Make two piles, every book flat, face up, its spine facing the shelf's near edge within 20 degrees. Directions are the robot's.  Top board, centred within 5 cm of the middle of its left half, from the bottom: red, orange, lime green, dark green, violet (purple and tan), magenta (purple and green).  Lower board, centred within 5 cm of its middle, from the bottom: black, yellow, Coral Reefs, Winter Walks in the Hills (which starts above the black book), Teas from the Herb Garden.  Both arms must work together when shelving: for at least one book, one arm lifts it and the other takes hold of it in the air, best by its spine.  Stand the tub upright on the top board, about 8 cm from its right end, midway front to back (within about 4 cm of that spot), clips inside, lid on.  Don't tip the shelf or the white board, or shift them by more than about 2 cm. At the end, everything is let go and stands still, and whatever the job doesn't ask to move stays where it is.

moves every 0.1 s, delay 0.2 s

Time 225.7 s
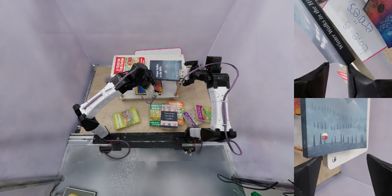C560 R557639378437548560499421562079 L509643375558559556440578480031

R474491485499487509500 L536493481498514490500
R474491485499487509500 L536494480498514490500
R474491485499487509500 L536493480498514490500
R474491485499487509500 L536493481498514490500
R474491485499487509500 L536493481498514490500
R480493488499489508500 L528494484498511492500
R486494490500491506500 L520495487499509493500
R491496492500493505500 L513495490499507495500
R496497495500495503500 L506496494499505497500
R501498497500497501500 L499497497500503498500
R506500500500499499500 L492497500500500500500
R508497486 L488495485
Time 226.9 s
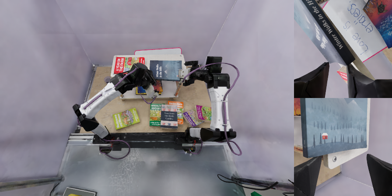C560 R557639378436548560500422562079 L509643374558559556441578480031

R509492473 L485492471
R505490472502498500500 L486493471
R498485465504500498500 L476493471
R492484463505502496500 L466497479499497499500
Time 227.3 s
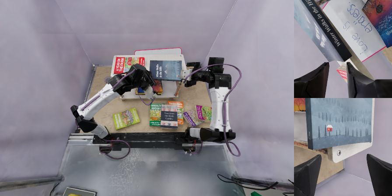C560 R561641376438550560501424564079 L507642370559558555440578481031

R492488466504504495500 L463504483497496500500
R492493476503509495500 L458504485497495500500
R493498488502513494500 L456502488498494498500
R493500498503516493500 L452507490497494499500
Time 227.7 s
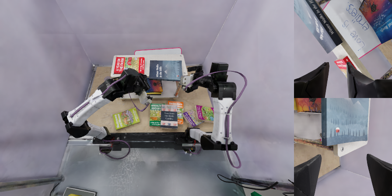C560 R559635364440548564498419559079 L500639362561557555442579483031

R499497506504516495500 L461508494497494499500
R501493511507519495500 L462507494497494499500
R501490513509521496500 L463509493497495498500
R494488512511521495500 L457513493496494498500
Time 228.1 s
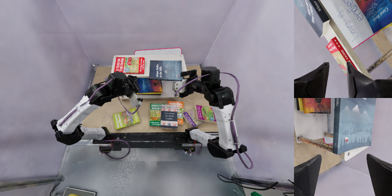C560 R553637360449553568496420560079 L485637359559554560446582480031

R498488512510519497500 L465510493496495498500
R500487513511521497500 L466506493497493496500
R498489514512522498500 L467508495497492496500
R491490511513522497500 L459513498496489496500
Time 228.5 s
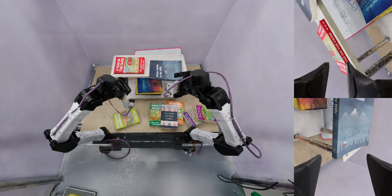C560 R548636360459552575496417555079 L472638357557552564450584477031

R493490510511519498500 L467510498497491496500
R494489509513522498500 L467508498497489495500
R491489507515524498500 L468510500497487493500
R489489504515522498500 L468511502496487493500
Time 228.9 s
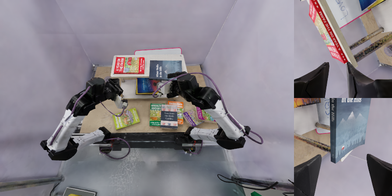C560 R543637361471548583497413550079 L460638355551548572457586473031

R483492501517523497500 L463513506496483492500
R484493500519526497500 L463510507497481490500
R491492500517523499500 L475509505498486492500
R498491501513517501500 L474506507499485491500
